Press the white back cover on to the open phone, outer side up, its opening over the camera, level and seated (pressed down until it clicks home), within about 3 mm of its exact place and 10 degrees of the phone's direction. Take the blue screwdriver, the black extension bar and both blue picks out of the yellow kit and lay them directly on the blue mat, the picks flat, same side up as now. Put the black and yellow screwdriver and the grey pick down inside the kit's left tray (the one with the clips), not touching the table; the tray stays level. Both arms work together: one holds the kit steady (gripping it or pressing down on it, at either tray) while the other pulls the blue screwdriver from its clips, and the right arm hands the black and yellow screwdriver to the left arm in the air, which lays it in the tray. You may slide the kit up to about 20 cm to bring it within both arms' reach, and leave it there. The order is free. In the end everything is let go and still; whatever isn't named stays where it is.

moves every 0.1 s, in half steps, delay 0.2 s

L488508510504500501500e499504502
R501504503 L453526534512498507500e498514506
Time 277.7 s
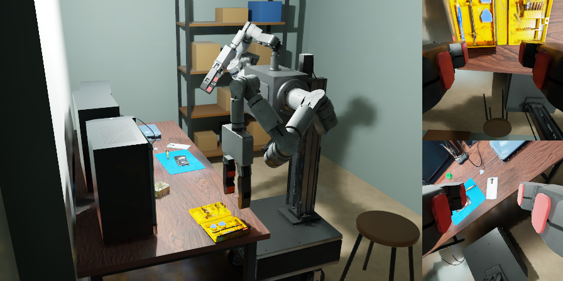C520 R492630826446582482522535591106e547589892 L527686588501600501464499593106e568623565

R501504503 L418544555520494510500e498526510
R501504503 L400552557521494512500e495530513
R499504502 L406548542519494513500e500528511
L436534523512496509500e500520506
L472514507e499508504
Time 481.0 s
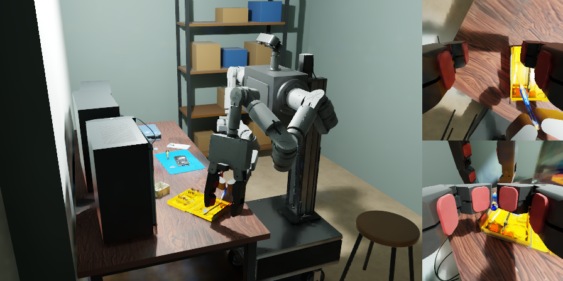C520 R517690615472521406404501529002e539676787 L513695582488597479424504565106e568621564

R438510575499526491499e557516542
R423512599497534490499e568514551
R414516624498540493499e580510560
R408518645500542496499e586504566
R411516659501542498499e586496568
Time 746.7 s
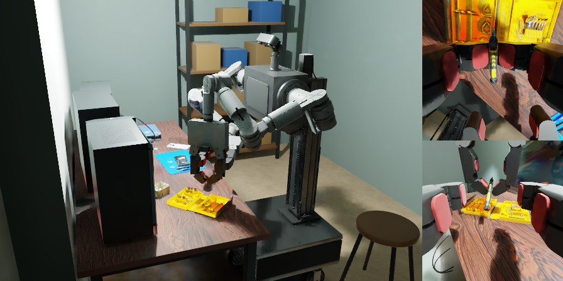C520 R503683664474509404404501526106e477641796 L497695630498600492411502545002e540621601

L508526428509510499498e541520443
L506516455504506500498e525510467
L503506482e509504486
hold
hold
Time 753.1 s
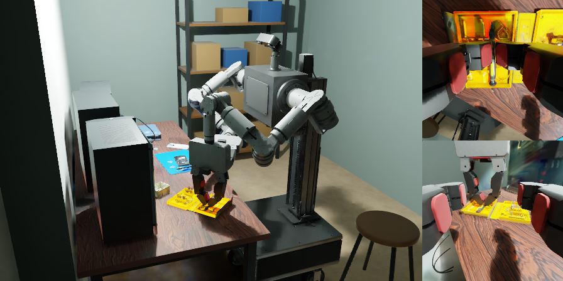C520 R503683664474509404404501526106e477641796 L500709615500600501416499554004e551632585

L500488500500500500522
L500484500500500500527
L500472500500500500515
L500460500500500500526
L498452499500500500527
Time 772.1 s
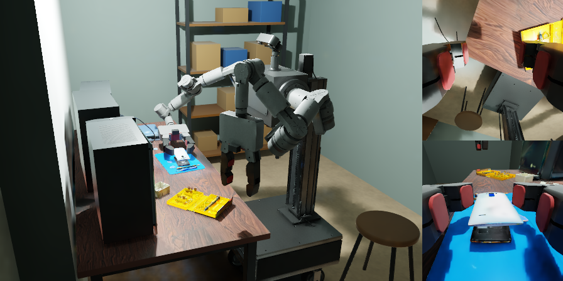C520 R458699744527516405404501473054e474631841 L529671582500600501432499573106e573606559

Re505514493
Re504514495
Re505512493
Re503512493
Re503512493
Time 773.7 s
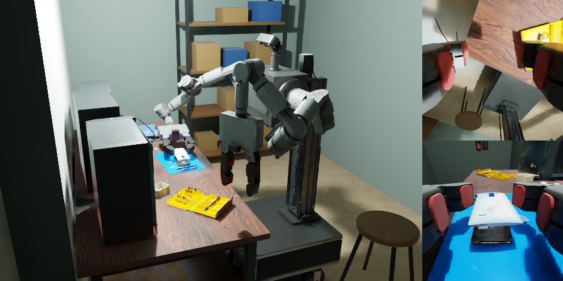C520 R458699743527516405404501473054e474631841 L529671582500600501432499573106e573606559

R504508500e502502505
R501506496500504500500
R503508497
R501508498500502500500e501502503
R501508498500502500500
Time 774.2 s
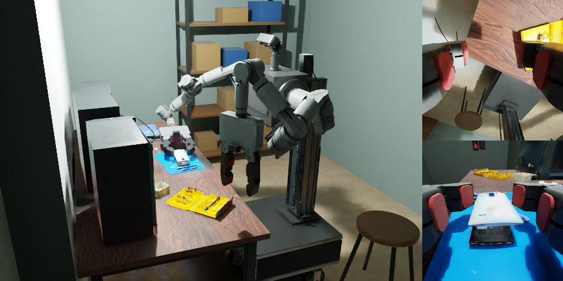C520 R459701742524515404403501476054e475631843 L529671582500600501432499573106e573606559

R501506498500504500500
hold
R500504500
R499506502
R498504499
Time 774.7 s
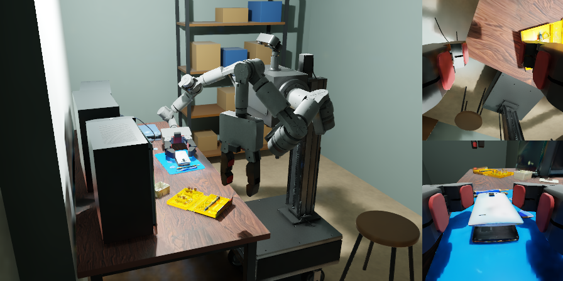C520 R460703742523516404403501477053e475631844 L529671582500600501432499573106e573606559

R500504500
R500504500
R500504500
R502506501
R502506501
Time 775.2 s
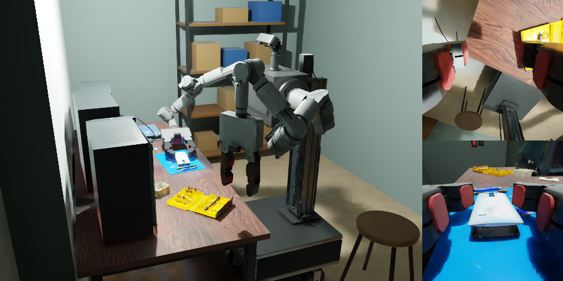C520 R460704742522516404403501477053e476632844 L529671582500600501432499573106e573606559

hold
R500502500
R500504500
R500506500
R500506500
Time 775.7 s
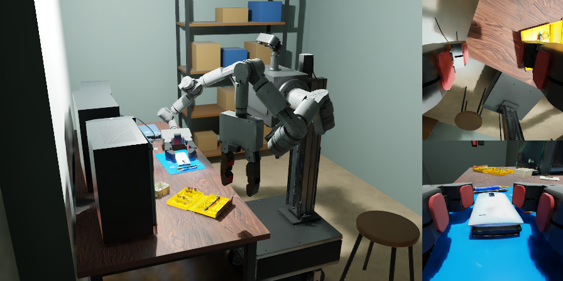C520 R460705742522516404403501477053e476633843 L529671582500600501432499573106e573606559

hold
hold
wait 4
R499502502
R499504502
R502504501
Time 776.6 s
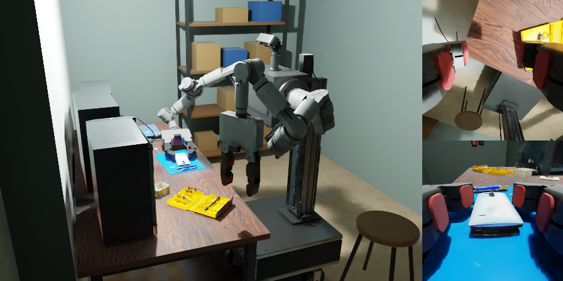C520 R460706742522516404403501477053e476634842 L529671582500600501432499573106e573606559

R500504500
R500504500
hold
R500504500
R500504500
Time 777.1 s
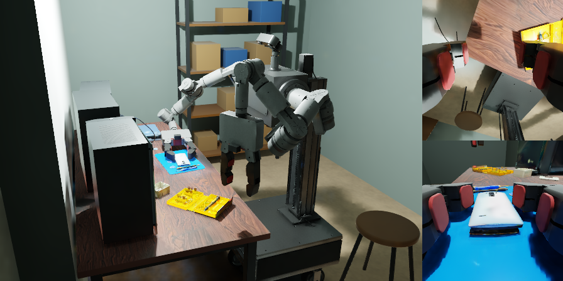C520 R459706742522516404403501478053e476635841 L529671582500600501432499573106e573606559

R500504500
R500504500
R500504500
hold
hold
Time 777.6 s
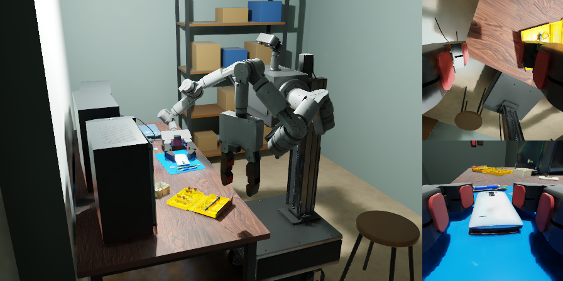C520 R459707742522515404402501478053e477637841 L529671582500600501432499573106e573606559

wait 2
R500498500
hold
R499498502500500500507
R500494500
R500492500
R500494500
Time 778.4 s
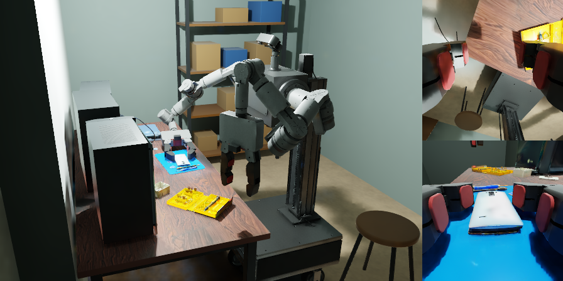C520 R459707742522515404402501478053e477637840 L529671582500600501432499573106e573606559

R500496500
hold
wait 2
R502498501
R504498501500502500500
hold
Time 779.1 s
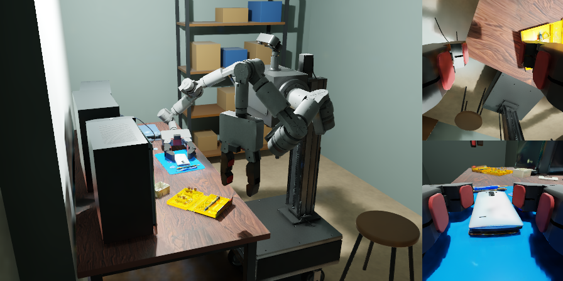C520 R459706742522515404402501478053e476635841 L529671582500600501432499573106e573606559

R501500503
hold
R502502501
R500504500
R500504500
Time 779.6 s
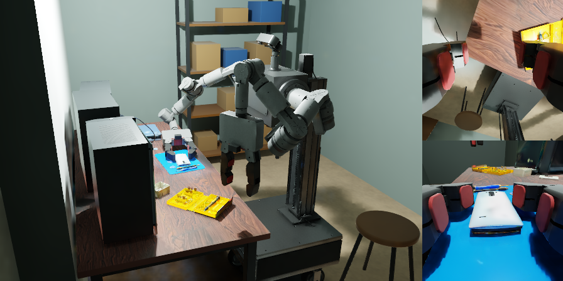C520 R460706742521516404402501479053e476634843 L529671582500600501432499573106e573606559

hold
R503502499
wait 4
R500502500
hold
R499500497
hold
hold
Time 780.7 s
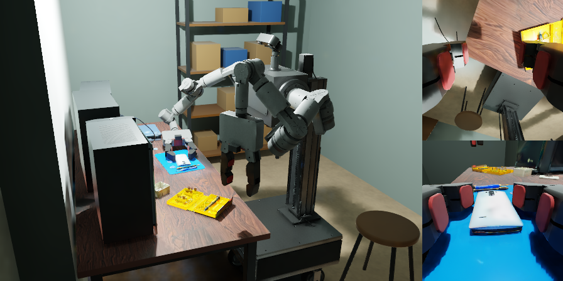C520 R460707742521516404402501478053e477635843 L529671582500600501432499573106e573606559

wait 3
R500502500
R500504500
R500504500
R500504500
R500504500
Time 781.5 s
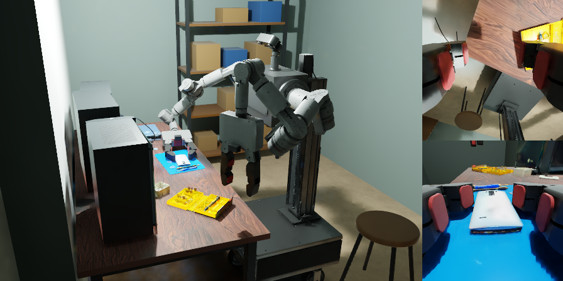C520 R460707742521515404402501478053e477636842 L529671582500600501432499573106e573606559

R502504501
R500504500
R500504500
hold
hold
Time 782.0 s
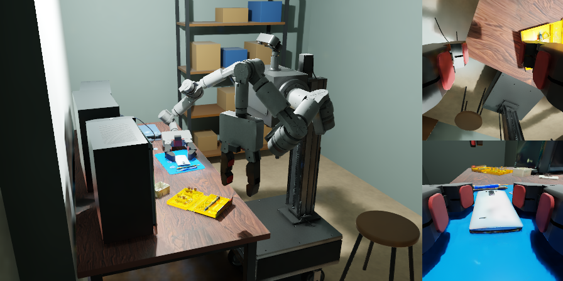C520 R460707742521515403402501479053e477637841 L529671582500600501432499573106e573606559

hold
hold
hold
R499500502
R501500503
R501500503
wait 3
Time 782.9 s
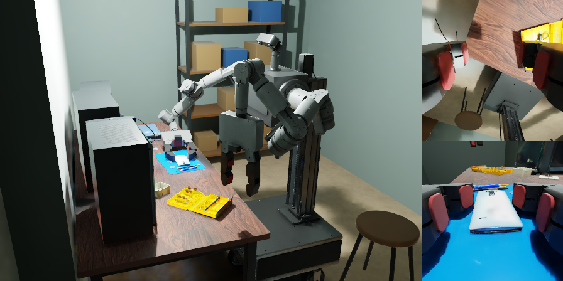C520 R460708742521515403402501479052e477637841 L529671582500600501432499573106e573606559

hold
R499500502500500500540
R499498502500500500540
R500494500500500500540
R500492500500500500524
R500484500500500500506
R498478499
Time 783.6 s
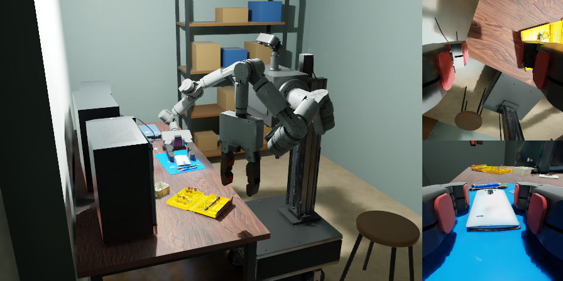C520 R460708742521516404402501479104e477636842 L529671582500600501432499573106e573606559

R500472500
R497468501
R497468501
R497470501
R497484501
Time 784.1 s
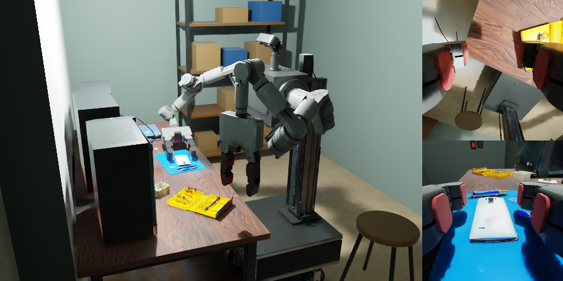C520 R460701742521516404402501479106e476629846 L529671582500600501432499573106e573606559

R498496499
hold
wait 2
R500500500500500500460
R500502500500500500460
R501504498500500500460
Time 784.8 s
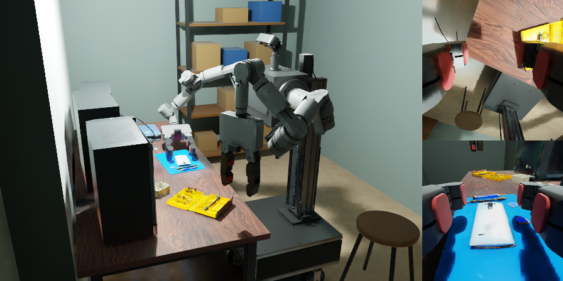C520 R459698742521516404402501479082e475625848 L529671582500600501432499573106e573606559

R499504497500500500460
R500504500500500500486
R501504498500500500485
R501504498
R501504498
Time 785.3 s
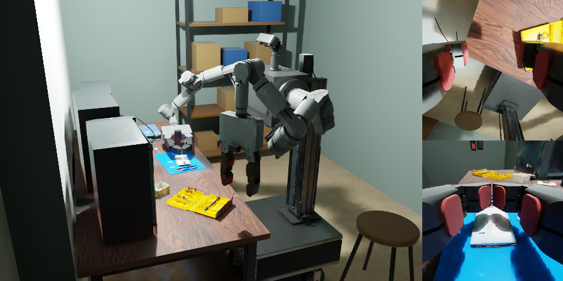C520 R460699742521516404402501479002e475626848 L529671582500600501432499573106e573606559

R501504498
R500506500
R500504500
R501504498
R501504498
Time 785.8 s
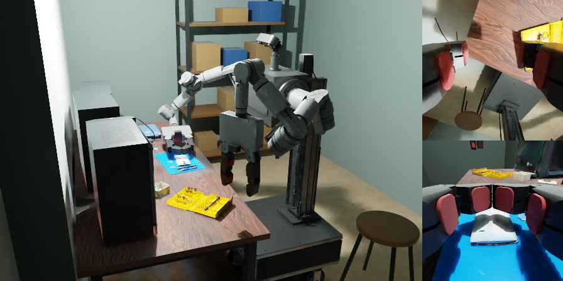C520 R460701742521516404402502479002e475627847 L529671582500600501432499573106e573606559

R501504498
R501504498
R501504498
R501504498
R501504498
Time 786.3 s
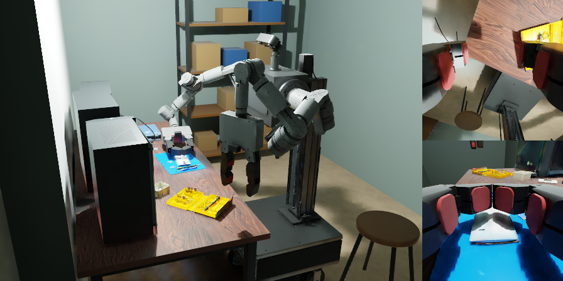C520 R460702742521516404402502479002e475628847 L529671582500600501432499573106e573606559

R501506498
R501506498
R503504499
R503504499
R501504498
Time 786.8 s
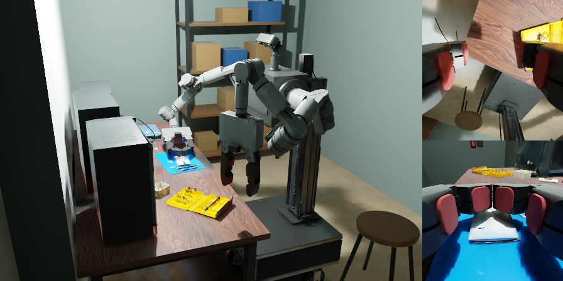C520 R460703741521516404402502479002e475629846 L529671582500600501432499573106e573606559

R501504498
R501504498
R501506498
R501506498
R501504498
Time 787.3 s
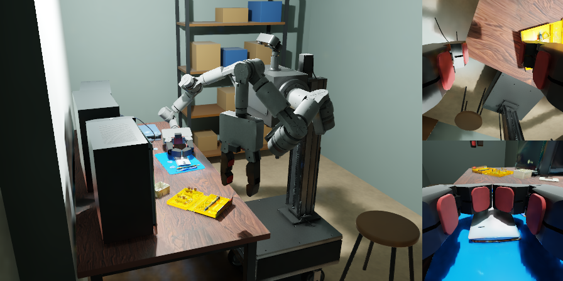C520 R460704741521516404402502479002e476630845 L529671582500600501432499573106e573606559

R501504498
R501504498
R501504498
R500504500
R500504500
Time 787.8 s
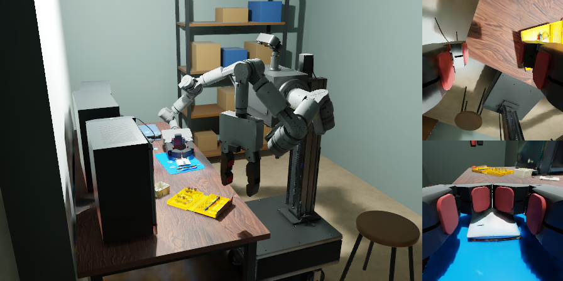C520 R460705741521516404402502478002e476631844 L529671582500600501432499573106e573606559

R503506499
R502506501
R500504500
R500504500
R500506500
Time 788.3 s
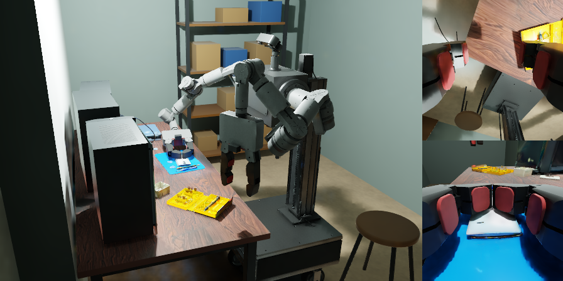C520 R460706741521516404402501479002e476633843 L529671582500600501432499573106e573606559

R503504499
R501502498
R500504500
hold
R500504500
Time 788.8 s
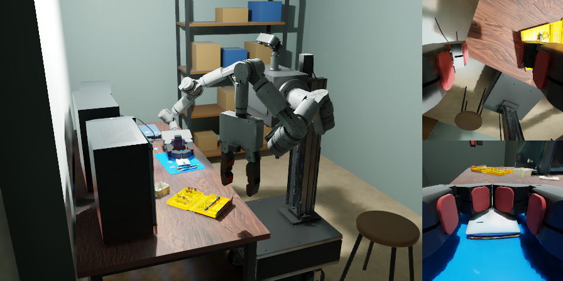C520 R460707740521516404402501479002e476634843 L529671582500600501432499573106e573606559

R500504500
R502504501
R500500500
R500500500
R499500502
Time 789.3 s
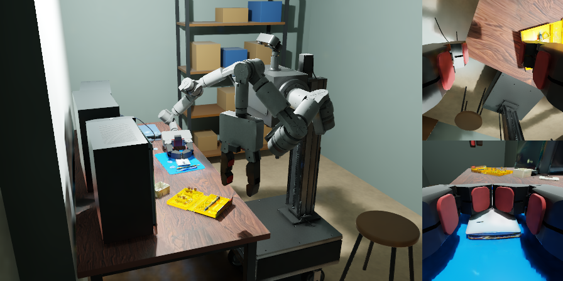C520 R460707740521515403402501479002e476635842 L529671582500600501432499573106e573606559

hold
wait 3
R500502500
R497502501
R499500504
hold
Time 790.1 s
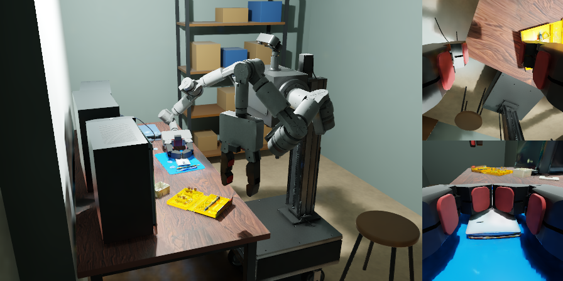C520 R460707740521515403402501479002e476635842 L529671582500600501432499573106e573606559

R497500503500498500499
Re500514483
hold
hold
hold
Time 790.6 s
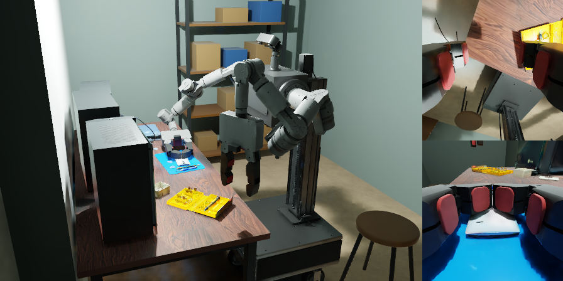C520 R459707741522515404402501478002e476636841 L529671582500600501432499573106e573606559

hold
R500498500
R500494500
R500488500
R499484502
R499478502500500500519
R498474499500500500519
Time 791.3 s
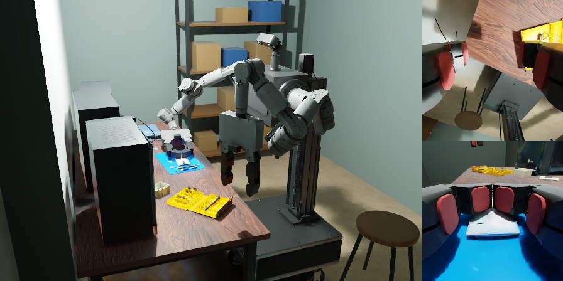C520 R459705741522516404402501478002e476634842 L529671582500600501432499573106e573606559

R498474499500500500540
R497476501500500500540
R499478502500500500540
R499480502500500500540
R497484501500500500531
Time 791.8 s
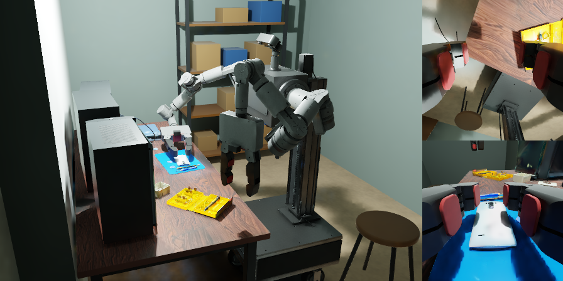C520 R459699741522516404403501478069e475627846 L529671582500600501432499573106e573606559

R498488499500500500513
R500494500
hold
hold
hold
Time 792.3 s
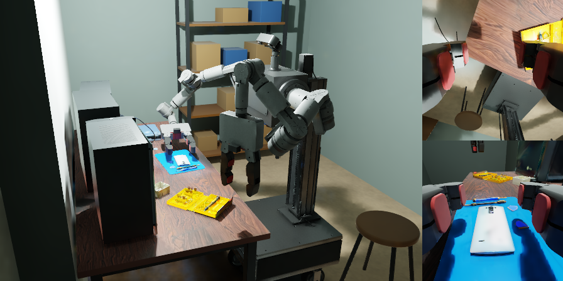C520 R459696741522516404403501477106e474624847 L529671582500600501432499573106e573606559

R503494497497500501500e501500503
R512482492492502499500e502504505
R523466485484504496500e505506508
R530450483478508496500e510510514
R530436483472512496500e514512520
R519424484469518493500e515516523
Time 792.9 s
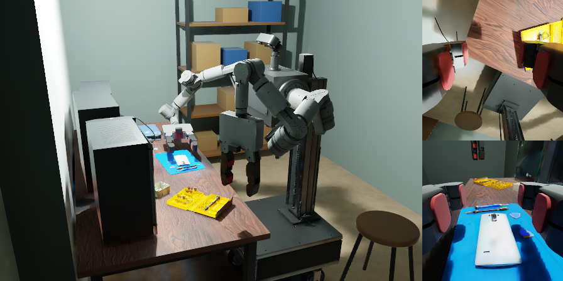C520 R463691739521508402402500479106e475625849 L529671582500600501432499573106e573606559

R503418491467526490500e516514525
R486420503470534489500e519514529
R464430516474542488500e521512529
R444450530480548486500e523514530
R428472546487554484500e526514529
